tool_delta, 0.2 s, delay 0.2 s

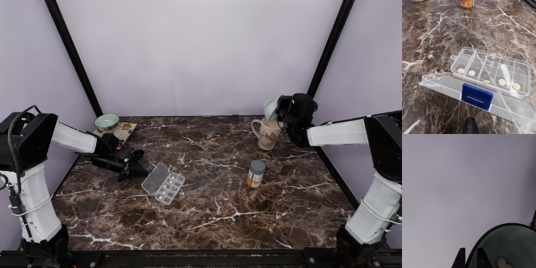R 331 405 690, 12 3 99, 7 100 -4, 14. L -220 608 473, 89 46 -4, -3 -2 -100, 0. Camera 655, -1 65 76, 100 1 0

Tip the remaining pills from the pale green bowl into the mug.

R505505491512495515486 L500500500500500500500
